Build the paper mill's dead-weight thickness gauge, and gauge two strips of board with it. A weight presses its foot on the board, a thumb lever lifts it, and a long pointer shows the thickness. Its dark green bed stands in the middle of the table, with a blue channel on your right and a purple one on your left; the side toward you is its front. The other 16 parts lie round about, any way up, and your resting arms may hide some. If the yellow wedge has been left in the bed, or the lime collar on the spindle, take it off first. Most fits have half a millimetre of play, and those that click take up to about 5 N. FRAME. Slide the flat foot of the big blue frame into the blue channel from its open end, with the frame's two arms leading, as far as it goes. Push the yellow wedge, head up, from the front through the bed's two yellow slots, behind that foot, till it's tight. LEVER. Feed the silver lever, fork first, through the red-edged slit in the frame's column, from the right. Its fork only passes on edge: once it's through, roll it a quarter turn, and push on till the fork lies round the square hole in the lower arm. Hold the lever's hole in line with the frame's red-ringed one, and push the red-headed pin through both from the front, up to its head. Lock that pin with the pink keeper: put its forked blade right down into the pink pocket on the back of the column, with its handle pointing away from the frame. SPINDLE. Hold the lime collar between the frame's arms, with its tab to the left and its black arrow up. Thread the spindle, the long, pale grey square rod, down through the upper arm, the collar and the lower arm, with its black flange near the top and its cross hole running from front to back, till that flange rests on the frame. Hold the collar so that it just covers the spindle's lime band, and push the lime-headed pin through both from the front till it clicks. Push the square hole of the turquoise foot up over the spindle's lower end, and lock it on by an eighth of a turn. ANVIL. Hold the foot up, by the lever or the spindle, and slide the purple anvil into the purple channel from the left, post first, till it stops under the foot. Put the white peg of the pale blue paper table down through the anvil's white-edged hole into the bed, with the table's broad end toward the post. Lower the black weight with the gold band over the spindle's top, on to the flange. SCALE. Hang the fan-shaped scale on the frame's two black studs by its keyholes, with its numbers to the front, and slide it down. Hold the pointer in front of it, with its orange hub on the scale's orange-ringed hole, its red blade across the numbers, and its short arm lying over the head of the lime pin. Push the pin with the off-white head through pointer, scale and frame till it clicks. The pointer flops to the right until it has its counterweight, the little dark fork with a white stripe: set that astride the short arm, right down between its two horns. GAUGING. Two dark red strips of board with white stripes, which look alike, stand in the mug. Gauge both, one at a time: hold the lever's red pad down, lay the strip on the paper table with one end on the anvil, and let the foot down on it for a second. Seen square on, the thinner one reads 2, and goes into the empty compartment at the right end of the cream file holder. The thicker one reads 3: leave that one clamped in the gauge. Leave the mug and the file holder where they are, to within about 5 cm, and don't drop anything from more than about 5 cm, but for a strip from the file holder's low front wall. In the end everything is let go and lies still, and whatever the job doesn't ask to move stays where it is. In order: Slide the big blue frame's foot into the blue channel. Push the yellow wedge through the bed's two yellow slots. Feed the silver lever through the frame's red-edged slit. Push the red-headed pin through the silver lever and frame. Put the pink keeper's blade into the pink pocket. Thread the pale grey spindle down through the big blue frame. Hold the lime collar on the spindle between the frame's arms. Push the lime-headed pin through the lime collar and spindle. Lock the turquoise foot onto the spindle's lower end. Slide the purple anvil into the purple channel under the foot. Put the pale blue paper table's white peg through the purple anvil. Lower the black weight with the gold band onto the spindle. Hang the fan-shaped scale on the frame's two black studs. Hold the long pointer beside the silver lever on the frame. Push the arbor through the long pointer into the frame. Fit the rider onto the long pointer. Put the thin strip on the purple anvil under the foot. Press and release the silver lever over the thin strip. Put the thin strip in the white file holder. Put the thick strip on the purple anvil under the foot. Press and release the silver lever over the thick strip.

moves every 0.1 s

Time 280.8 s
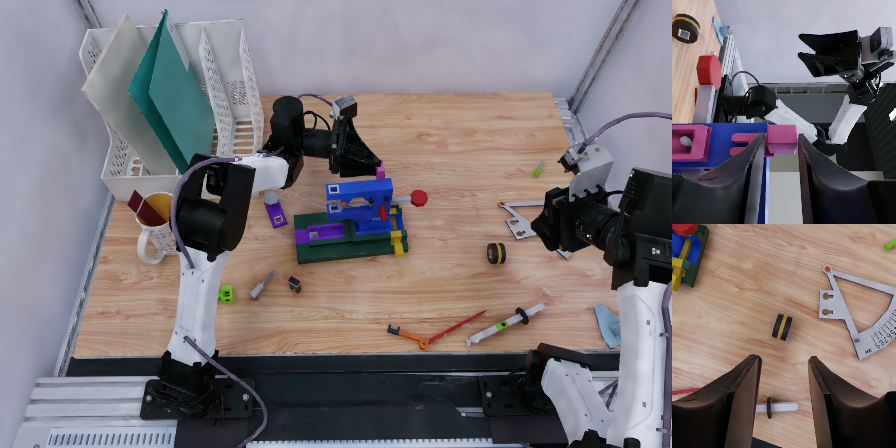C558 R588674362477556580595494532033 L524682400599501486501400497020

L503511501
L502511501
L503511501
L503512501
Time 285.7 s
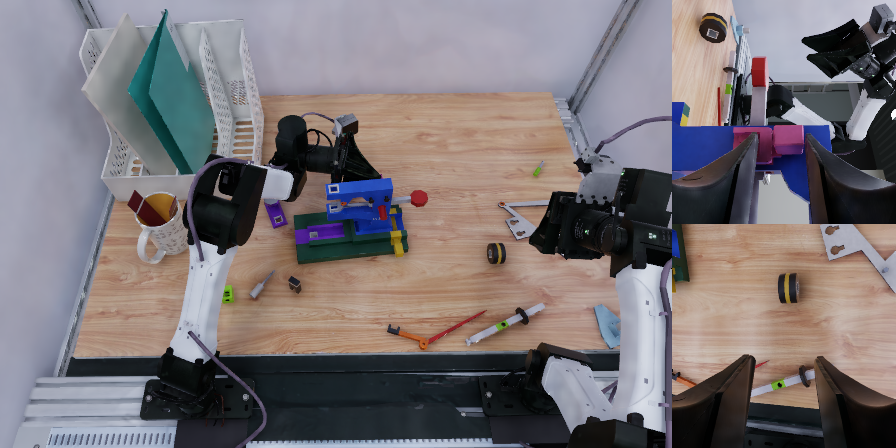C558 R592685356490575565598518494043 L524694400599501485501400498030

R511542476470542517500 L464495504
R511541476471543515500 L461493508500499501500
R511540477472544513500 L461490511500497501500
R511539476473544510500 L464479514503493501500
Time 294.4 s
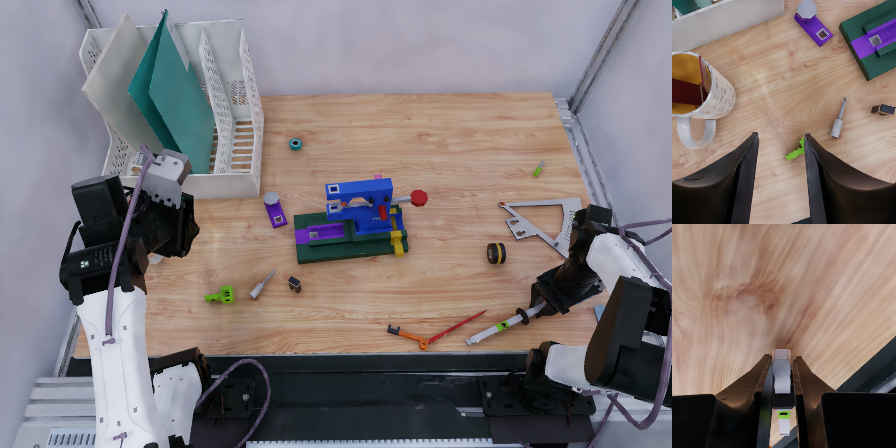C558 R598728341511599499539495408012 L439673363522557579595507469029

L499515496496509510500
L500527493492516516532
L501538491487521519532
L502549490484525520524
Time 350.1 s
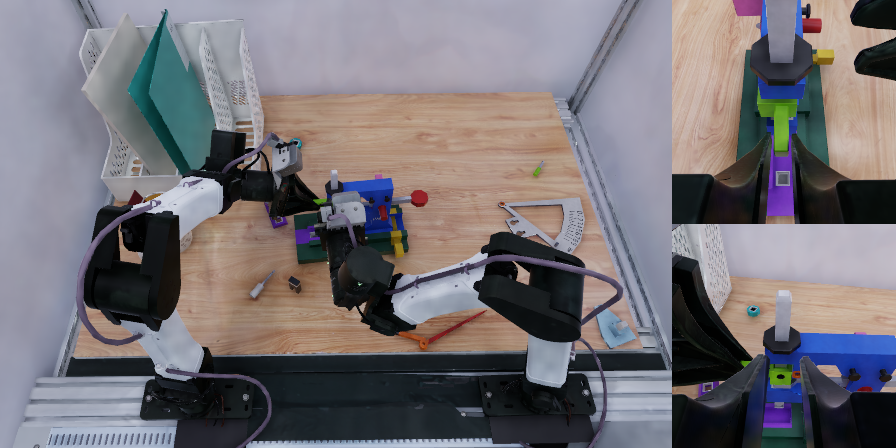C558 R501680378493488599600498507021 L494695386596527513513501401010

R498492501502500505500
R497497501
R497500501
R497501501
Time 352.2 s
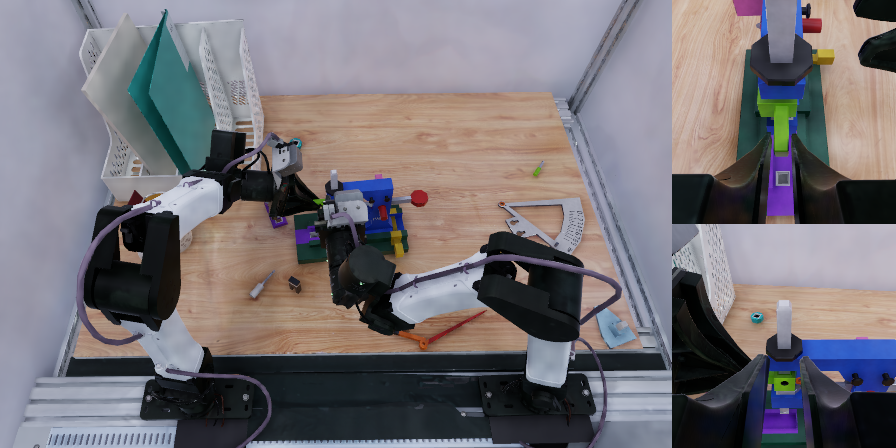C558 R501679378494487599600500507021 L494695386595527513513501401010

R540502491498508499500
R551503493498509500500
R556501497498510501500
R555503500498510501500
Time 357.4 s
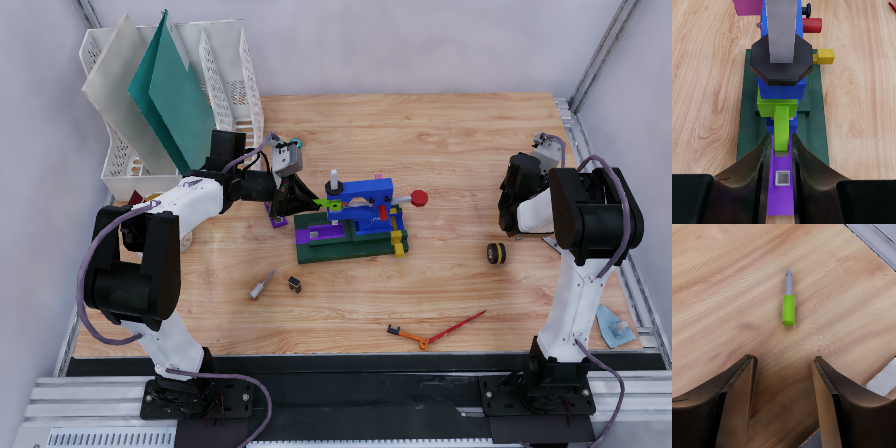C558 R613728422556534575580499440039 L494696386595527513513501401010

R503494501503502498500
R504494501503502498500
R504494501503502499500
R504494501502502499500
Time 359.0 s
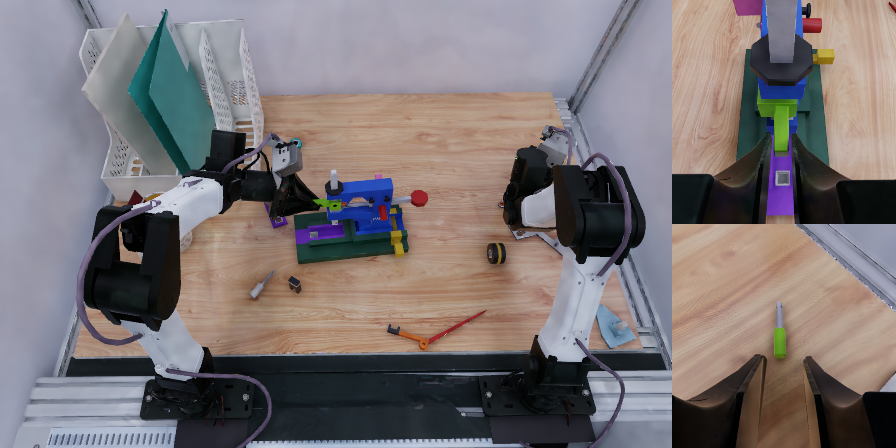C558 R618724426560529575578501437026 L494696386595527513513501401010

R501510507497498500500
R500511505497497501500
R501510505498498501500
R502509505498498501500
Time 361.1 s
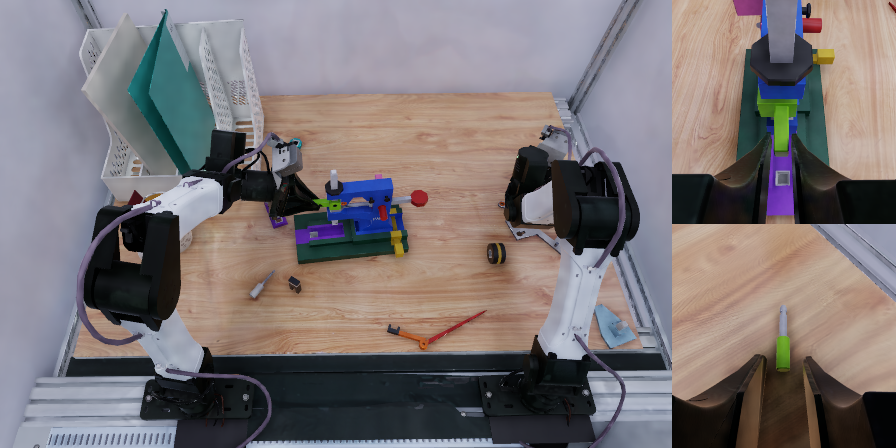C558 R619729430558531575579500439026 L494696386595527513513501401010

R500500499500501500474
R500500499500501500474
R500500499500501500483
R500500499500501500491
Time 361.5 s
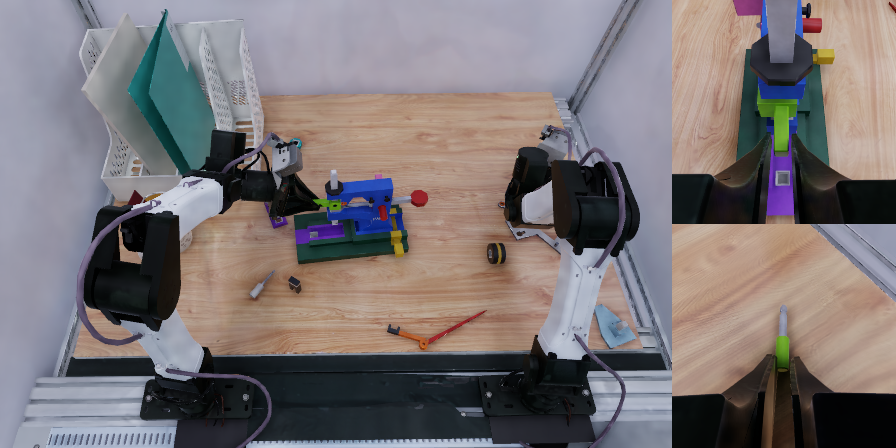C558 R619729430558531575579500439009 L494696386595527513513501401010

R501500499500501500491
R501500499500501500491
hold
hold
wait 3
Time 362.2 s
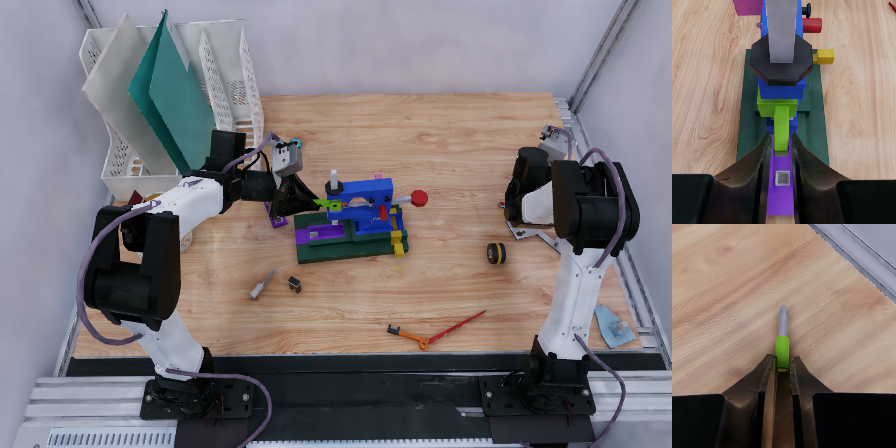C558 R619729429559531575579500438009 L494696386595527513513501401010

hold
R500495498498500500491
R500490496497500500491
R499478496
R497467495
R490460489
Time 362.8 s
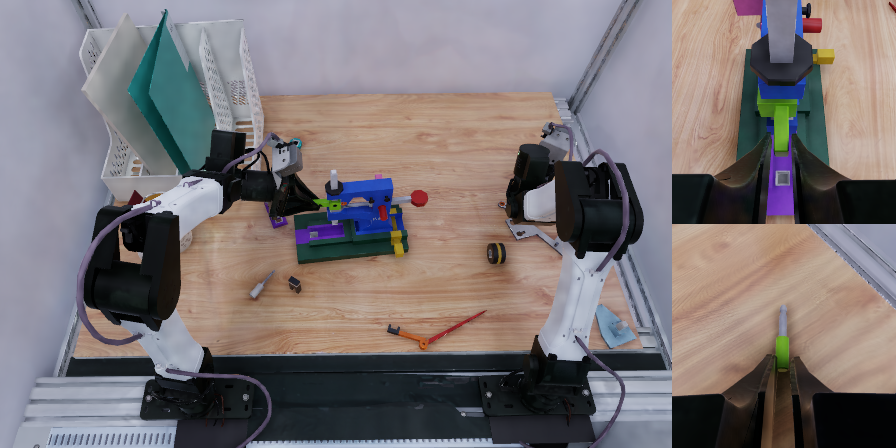C558 R619726428559534573578497438009 L494696386595527513513501401010

R484457485502499500491
R475462478501498500491
R465474469499497501491
R463484465496496501491
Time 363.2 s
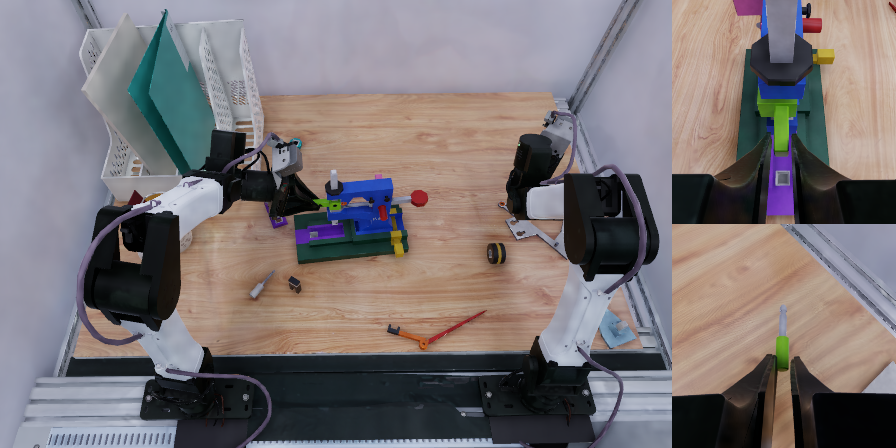C558 R613714424558531575580499439009 L494696386595527513513501401010

R463487463496496501491
R465486463496497501491
R465485462497497501491
R475490470497498501491
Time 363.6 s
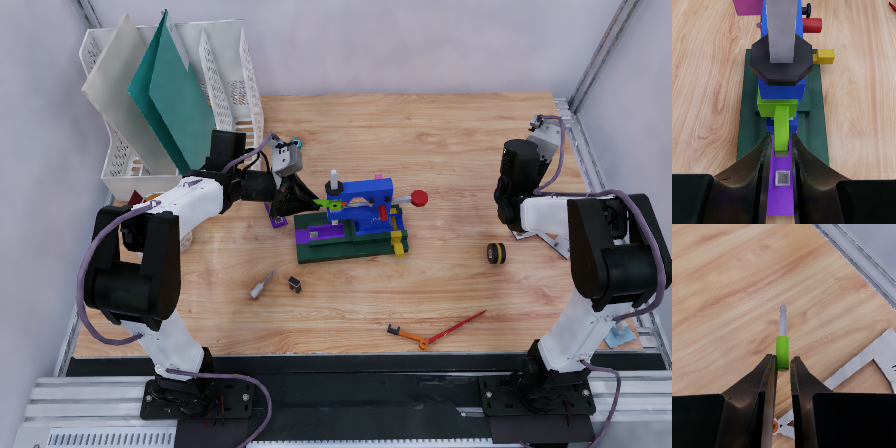C558 R603708416554532578582498443009 L494696386595527513513501401010

R476492468497498501491
R475495466496498501491
R469495461495497500491
R474495468496497500491
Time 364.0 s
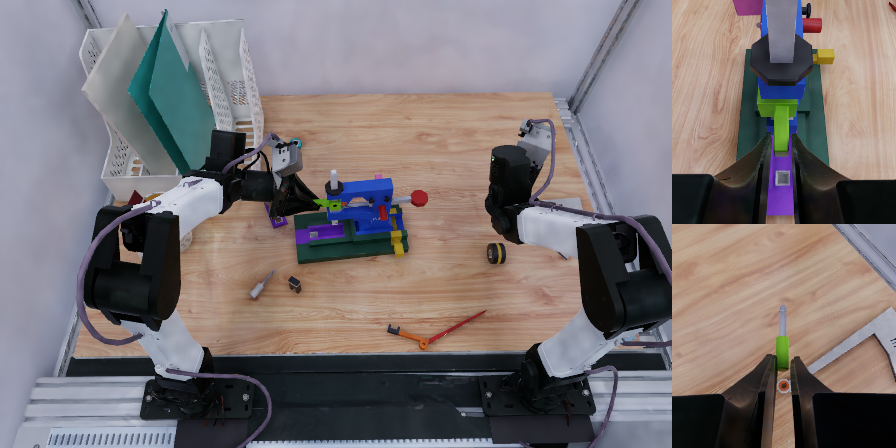C558 R594703408551533580585498447009 L494696386595527513513501401010

R476493469497497500491
R478497466496498500491
R471497461495497499491
R477498468496497499491
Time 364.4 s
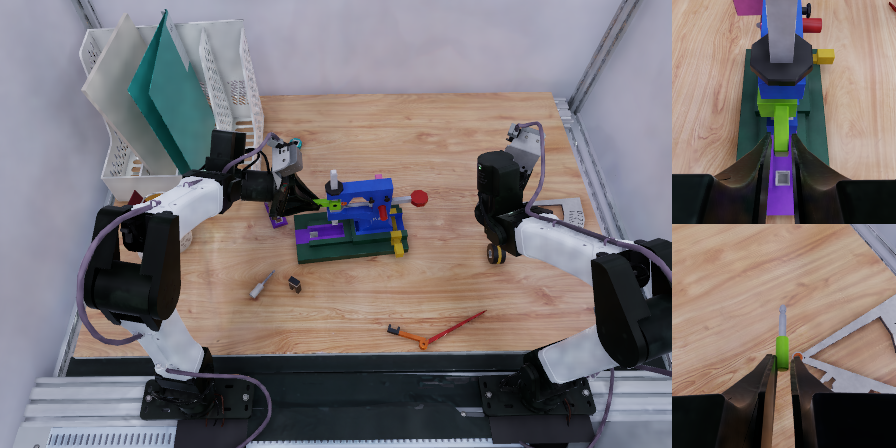C558 R585698402547532582587499451009 L494696386595527513513501401010

R478497468496498499491
R480500467496498499491
R474499463496497498491
R469495462497495499491
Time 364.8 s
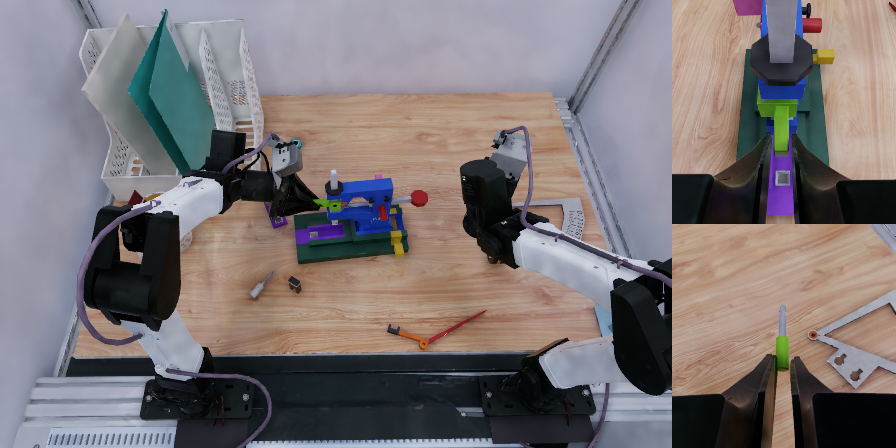C558 R576694395542532585590499456009 L494696386595527513513501401010

R471495462497496498491
R474496464497497498491
R473495466498496498492
R471491469499496499491
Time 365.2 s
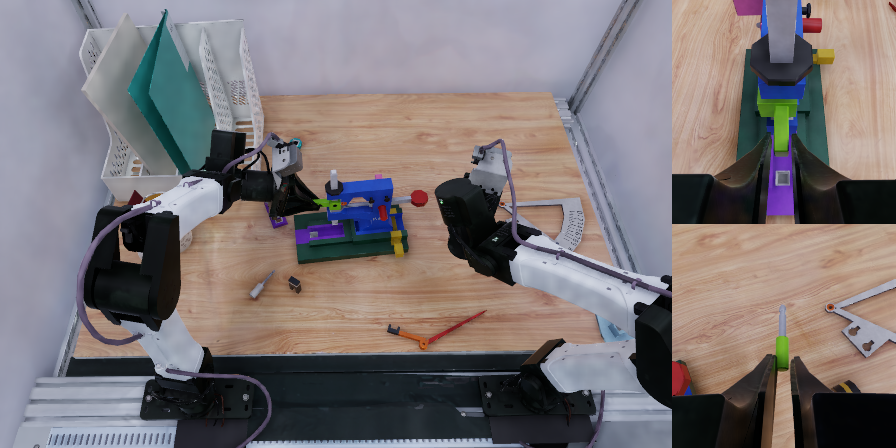C558 R565693385535534587593498463009 L494696386595527513513501401010

R471486472501496500491
R469486474502496500491
R469488474502496500491
R468489474502495499491
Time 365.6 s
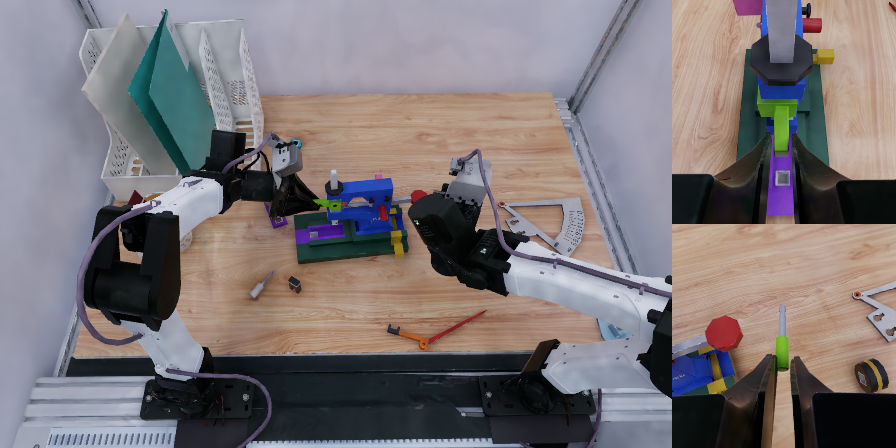C558 R553688378527533591596500472009 L494696386595527513513501401010

R466492477502495499491
R466496479501494498491
R465499480501494498492
R477499485501496498492
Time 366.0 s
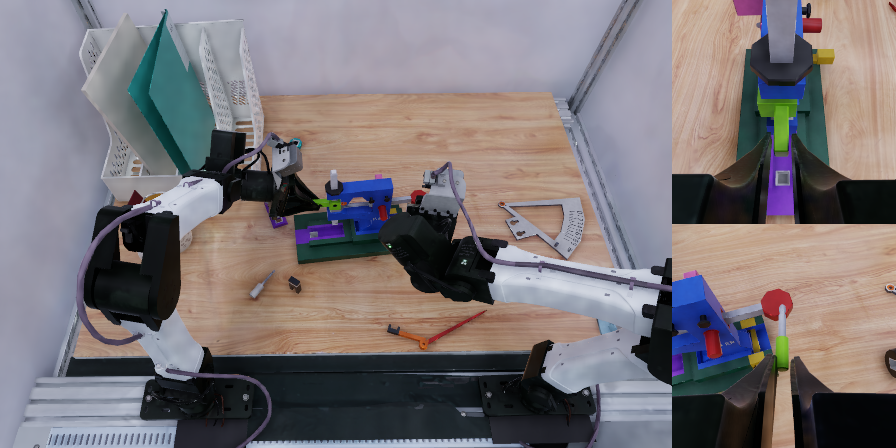C558 R540686371518532593598502481009 L494696386595527513513501401010

R475499488502496498491
R473499489502495498492
R463500488503493498492
R469500490502494499492
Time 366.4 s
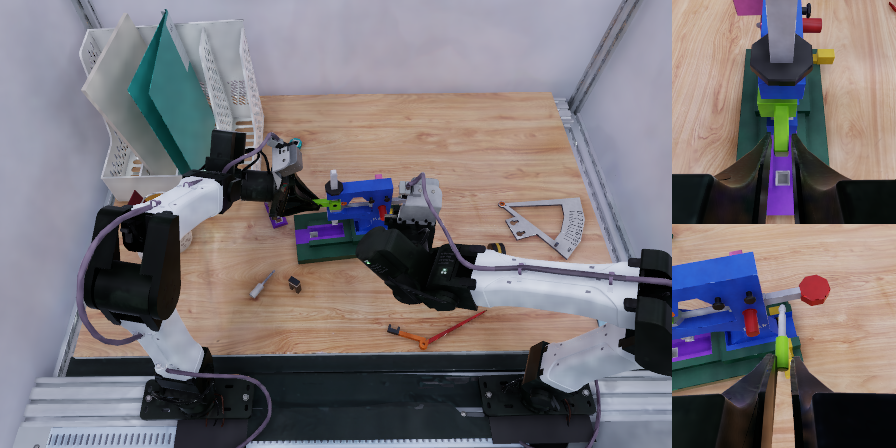C558 R530687368511531595599501488009 L494696386595527513513501401010

R468500492503494500492
R466499495504494501492
R457500495504492502492
R465500495504493501492
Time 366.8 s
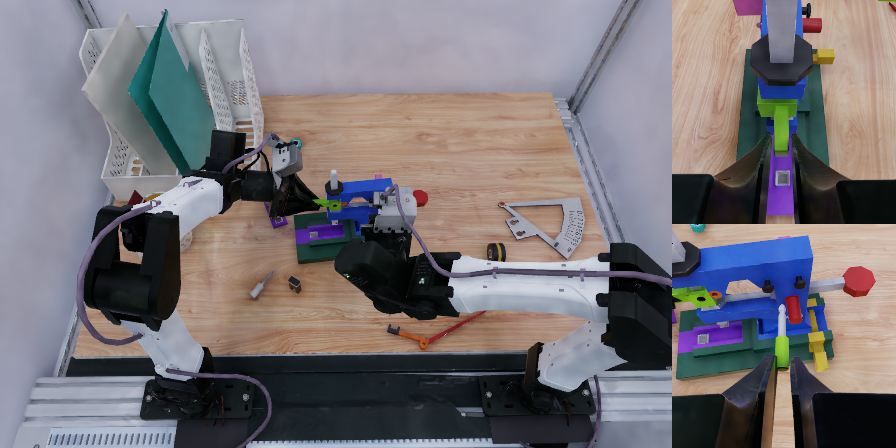C558 R520689366504529595600502496009 L494696386595527513513501401010

R464502498504493501492
R464503500504493501492
R461505501503492501492
R470503499502494500492
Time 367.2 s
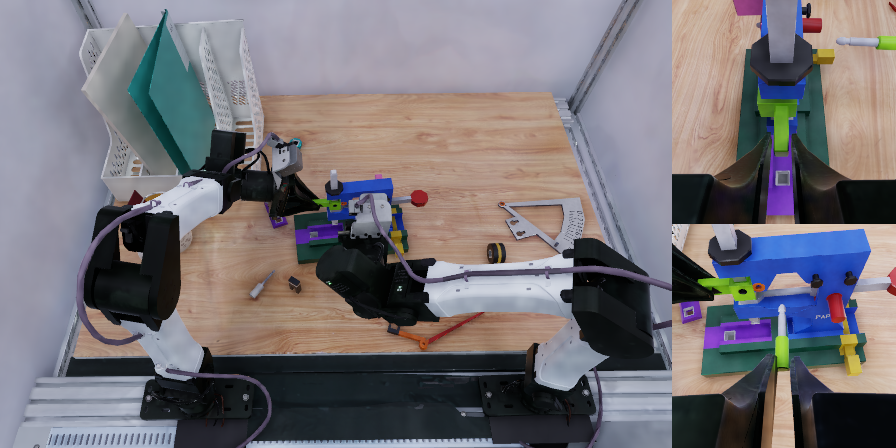C558 R510691366499527596600502501009 L494696386595527513513501401010

R475504501502494500492
R478504502501495501492
R478507503501494500492
R483507501500495499492
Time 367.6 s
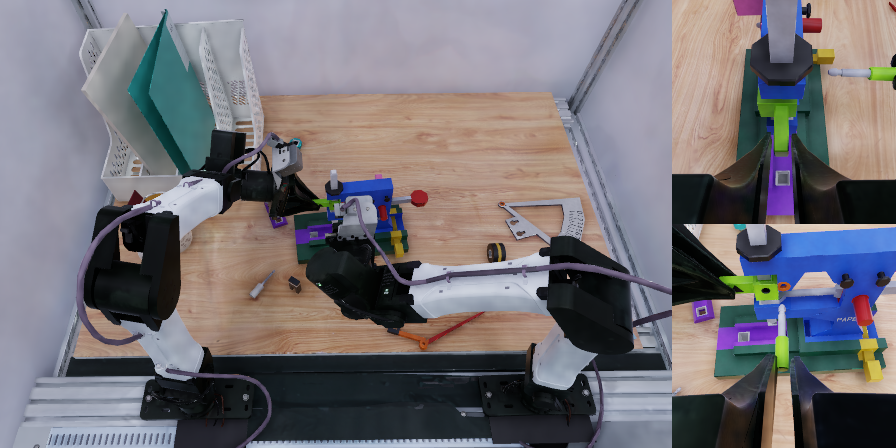C558 R505693367496525597600501504009 L494696386595527513513501401010

R487505503500495500492
R490503504500496500492
R490504506500497500492
R492506506499497499492
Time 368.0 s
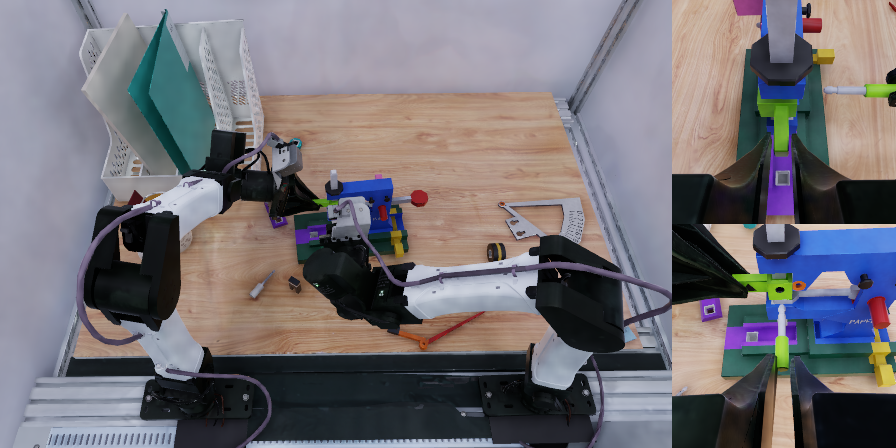C558 R502695368494525597600501506009 L494696386595527513513501401010

R495505507
R497502508499499499492
R498500509
R497501506
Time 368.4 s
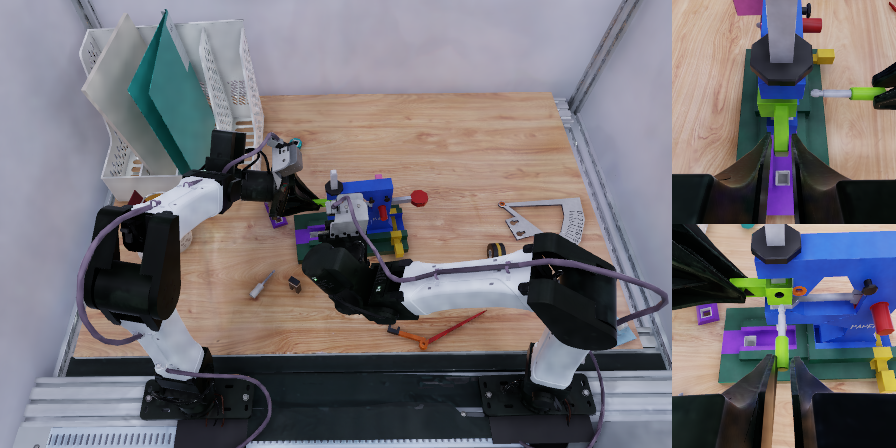C558 R502695370495525597600501505009 L494696386595527513513501401010

R497502503
R497502501
R496501500
R497501500
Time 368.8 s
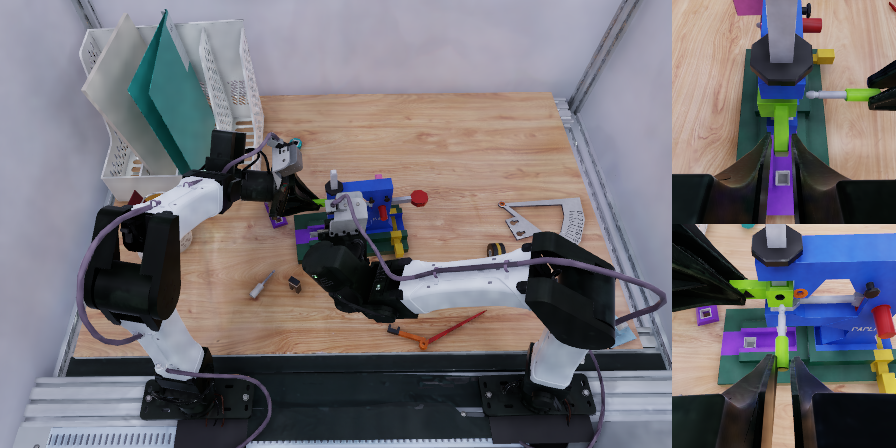C558 R502696371494526596600500506009 L494696386595527513513501401010

R498501500
hold
hold
hold
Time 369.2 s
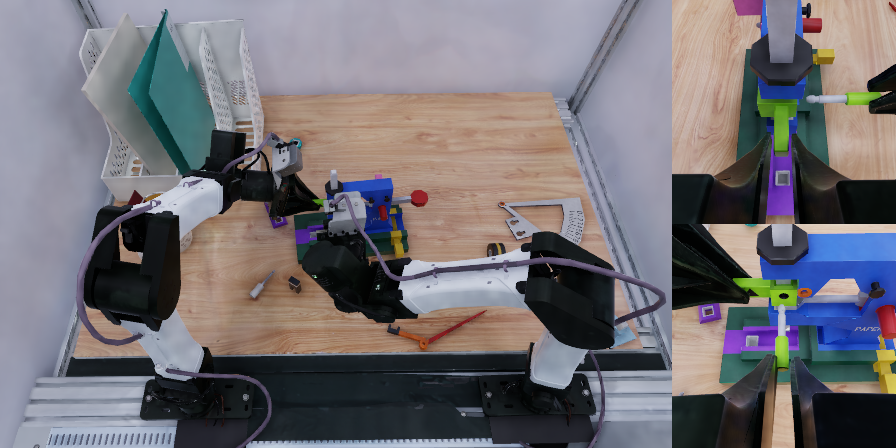C558 R502696371493526596600500507009 L494696386595527513513501401010

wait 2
R501500501
R501499502499501500491
R501499503
R501499503499502499491
R502502501
R502504499498501498491
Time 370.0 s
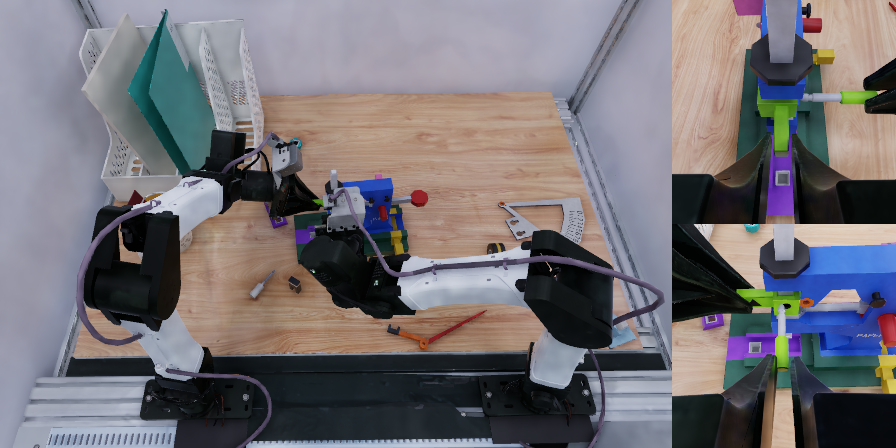C558 R501694372494526596600501506009 L494696386595527513513501401010

R504505498
R504504498
R503503498
R503502498
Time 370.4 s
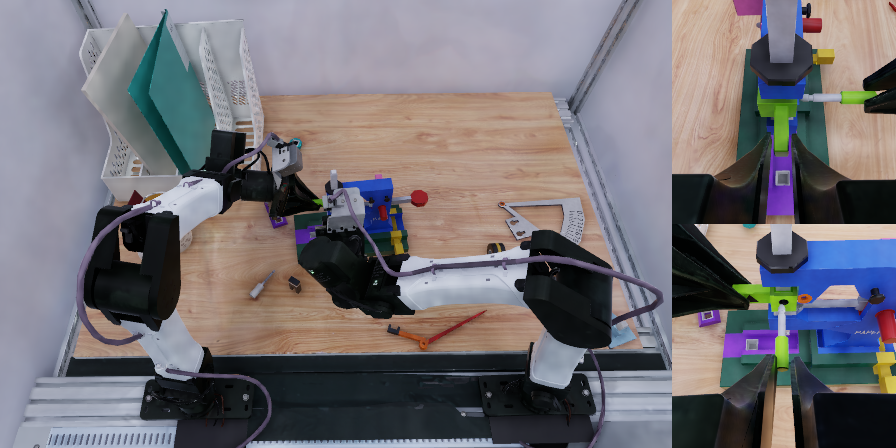C558 R501695372494527596600500506009 L494696386595527513513501401010

R502501499
hold
hold
hold
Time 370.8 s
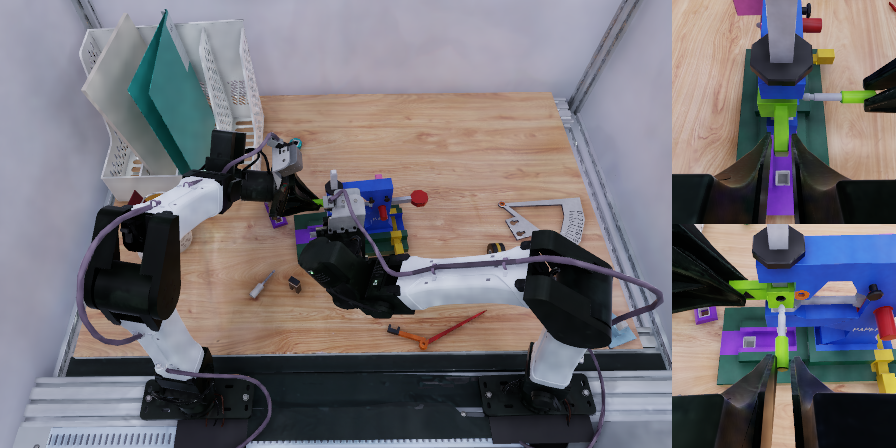C558 R502696372495528596600499506009 L494696386595527513513501401010

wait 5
R499498500
R498497499
R498497500
R499498500
hold
hold
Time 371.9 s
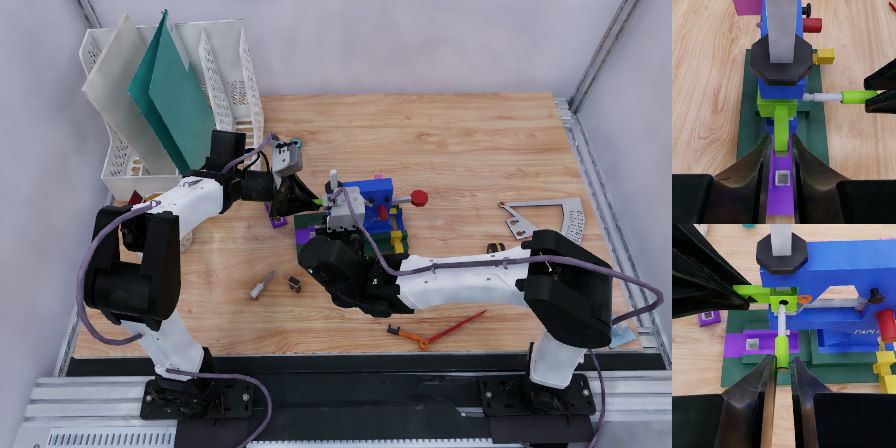C558 R501695372495527596600500506009 L494696386595527513513501401010

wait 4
R501501502
R501502504
R501502506
R500502506
R499502505
R498502503
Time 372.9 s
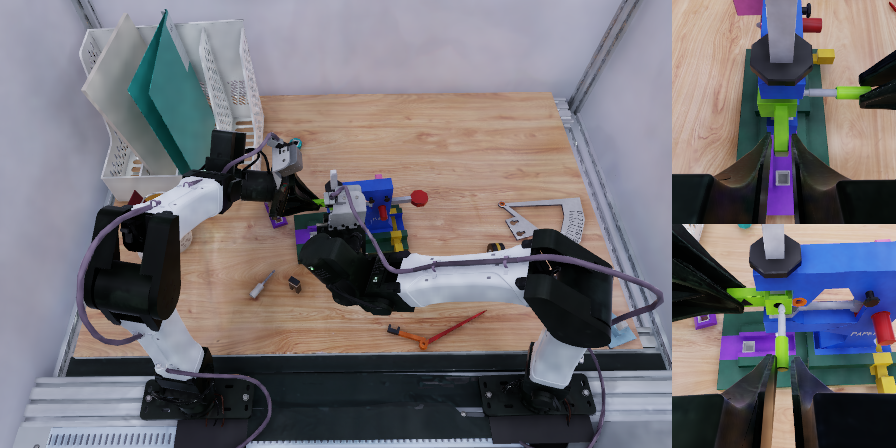C558 R502695373496527596600500505009 L494696386595527513513501401010

R497502502
R497502502
R497502502
R497502502
R497502502
R498502502
R499501501
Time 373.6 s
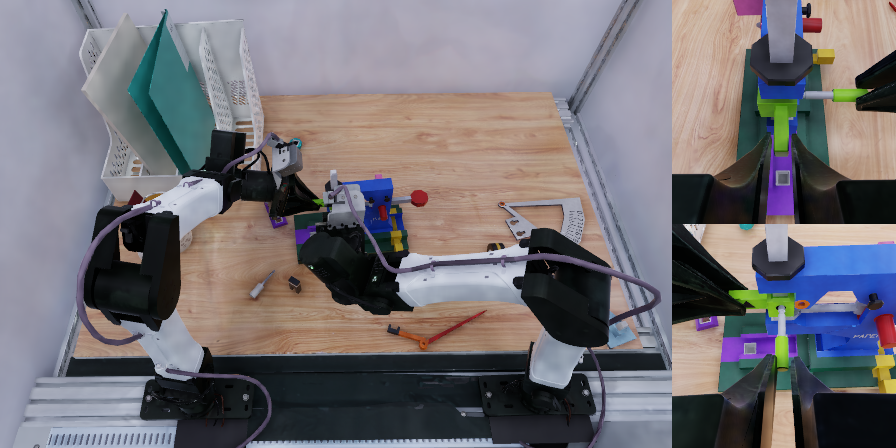C558 R502695374495527596600500505009 L494696386595527513513501401010

hold
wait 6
R500501502
R500501505
R499501508
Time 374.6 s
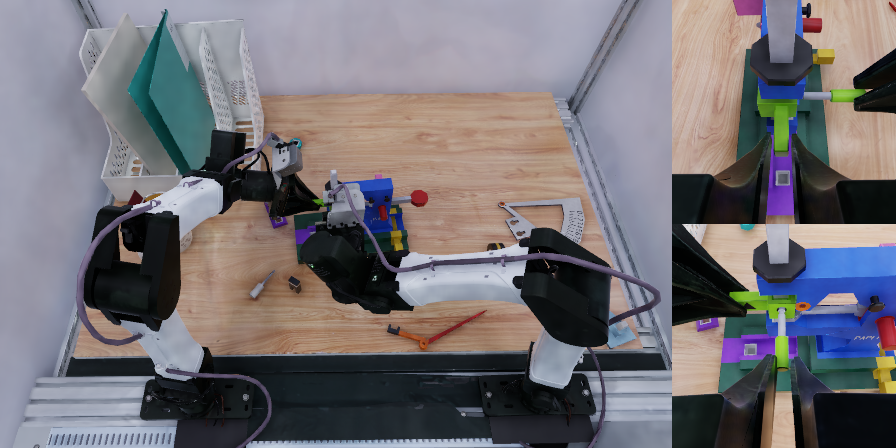C558 R501695374495527596600500505009 L494696386595527513513501401010

R499501509
R499501507
R499501505
R499501504
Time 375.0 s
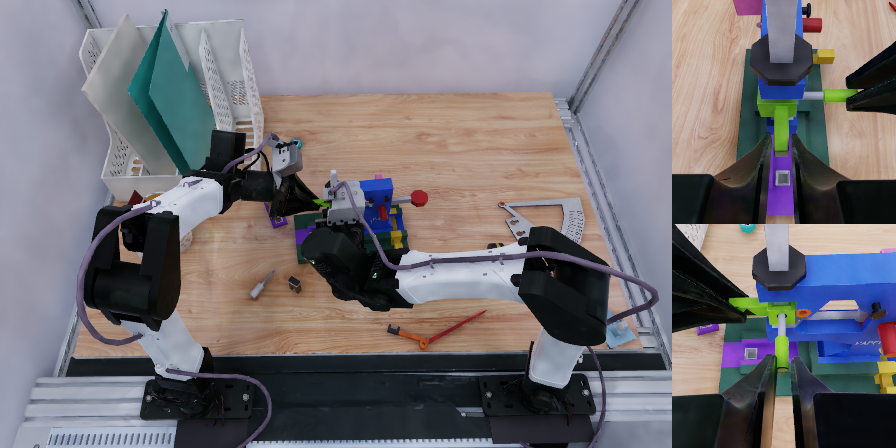C558 R501695375495527596600501506009 L494696386595527513513501401010

R499501504
R499501503
R499501503
R499501503
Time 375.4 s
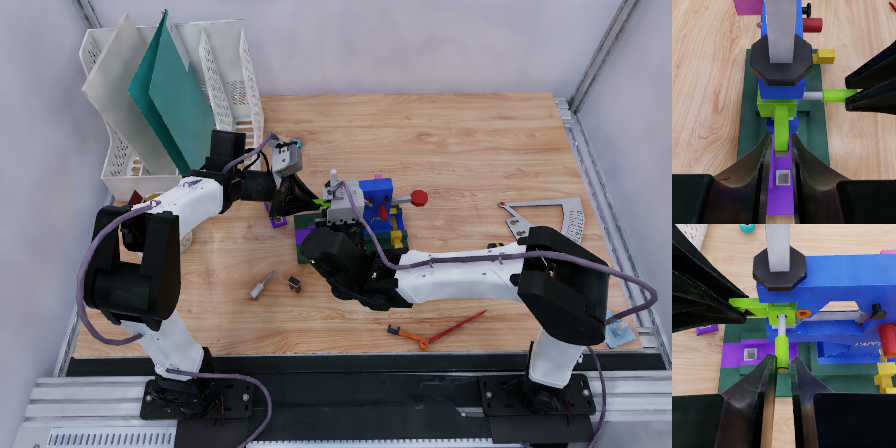C558 R501695376495527596600500506009 L494696386595527513513501401010

R499501503
hold
hold
hold
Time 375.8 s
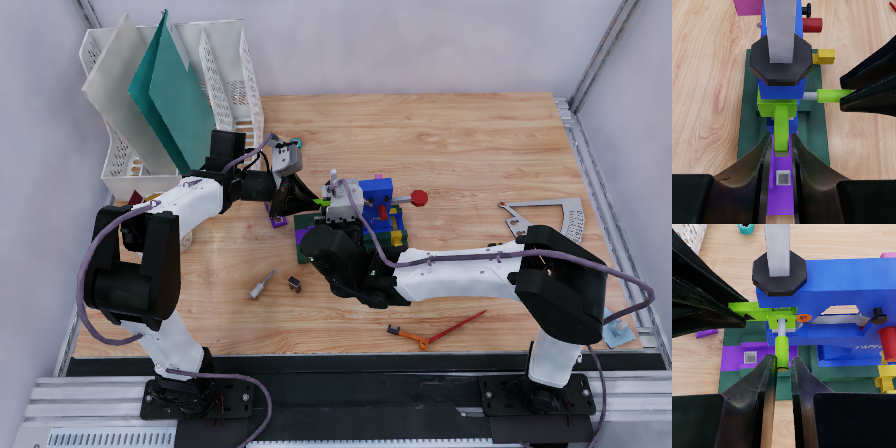C558 R501695377495527596600500505009 L494696386595527513513501401010

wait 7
R499501502
R498500506500499499491
R498500507
R498500509
R498500510
R499500509
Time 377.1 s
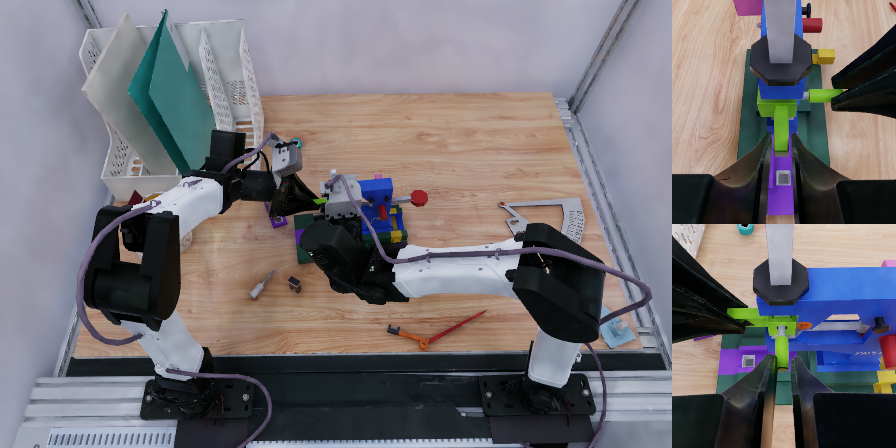C558 R501695379495527596600498506009 L494696386595527513513501401010

R499500509
R499501509
R499501508
R499501507
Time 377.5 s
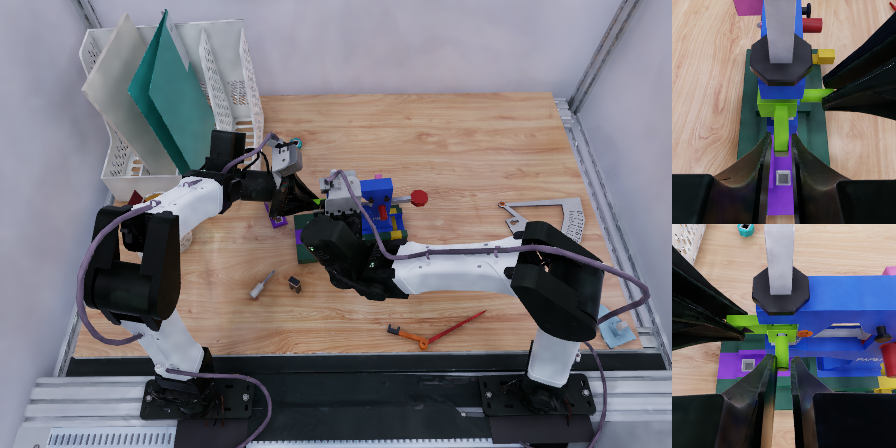C558 R501695380494528596600498506009 L494696386595527513513501401010

R499500505
R499500504
R499500503
R499500503
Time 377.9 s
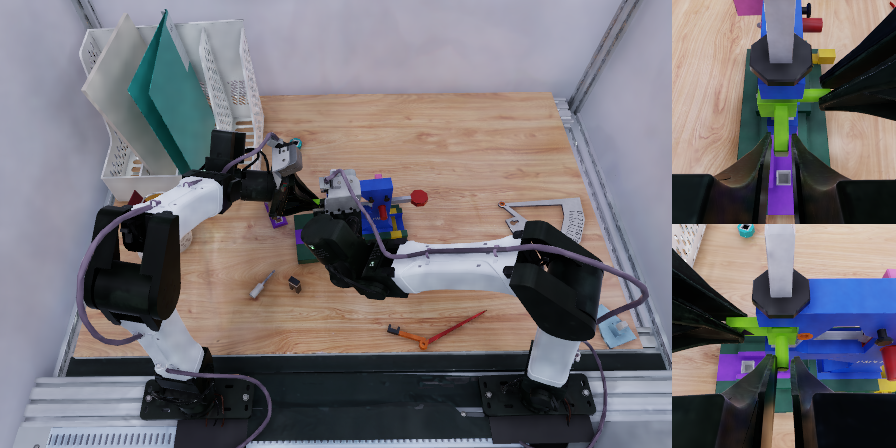C558 R501695380494528596600498507009 L494696386595527513513501401010

R500500503
R500500503
R500500503
R500500503
R500500503
R500500503
R500500503
R500501501
R500501500500500500492
hold
R500501499
R500501499500500500519
R500501499500500500519
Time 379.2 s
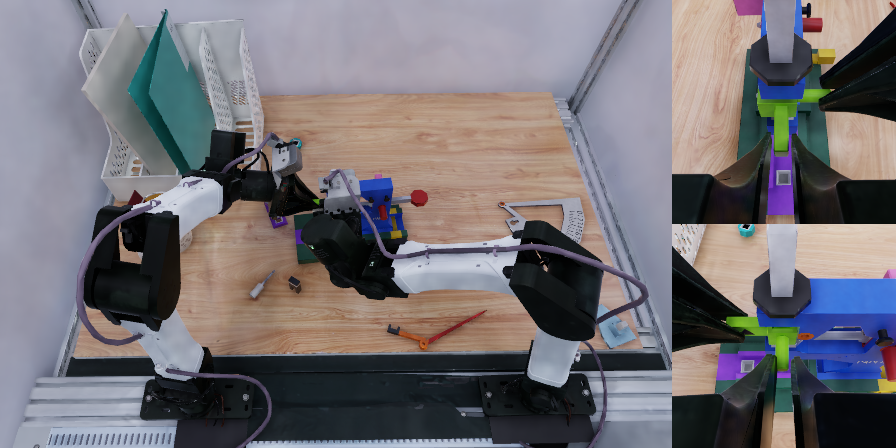C558 R500696381494528596600497507017 L494696386595527513513501401010

R500501500500500500518
R501496499
R502493498
R502493498
R503493499
R503493500
R503494500
